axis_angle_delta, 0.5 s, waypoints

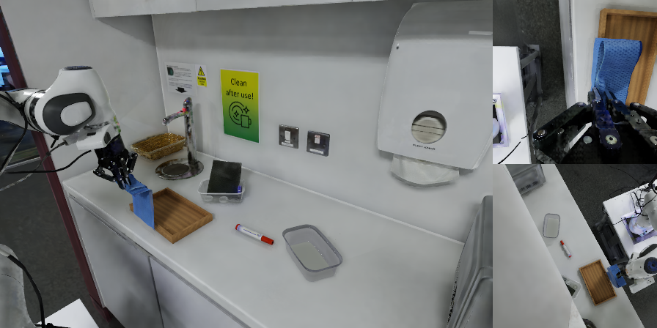R 353 252 181, 15 2 -99, 99 3 15, 9. Camera 63 -525 604, 65 63 -44, 69 -73 -2

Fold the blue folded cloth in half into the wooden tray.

position: 1.4 0.1 0.0; rotation: -0.40 -0.59 -0.70 2.1; gripper: 0.0
